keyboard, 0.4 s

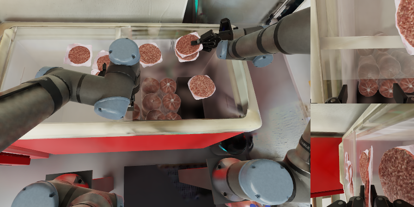R 233 685 568, -96 27 -1, 27 96 0, 11. L -48 682 279, 0 100 1, -5 -1 100, 70. Camera 722, 7 93 36, 100 -7 0

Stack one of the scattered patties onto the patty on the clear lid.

R> f2 x1 L> x1
